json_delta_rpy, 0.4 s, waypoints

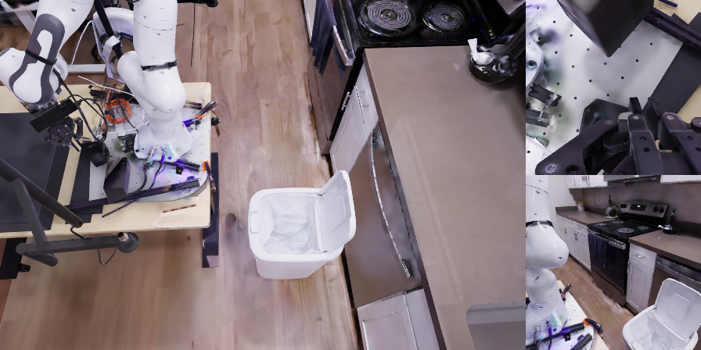R -298 -90 -17, 26 -31 -91, -76 -64 1, 12. Camera 279 -743 989, 5 45 -89, 100 -7 2

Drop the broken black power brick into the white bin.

{"arm": {"position": {"x": -0.8, "y": 54.8, "z": -44.8}, "rotation": {"roll": 1.7, "pitch": 0.9, "yaw": -4.4}, "grip": 0.81}}
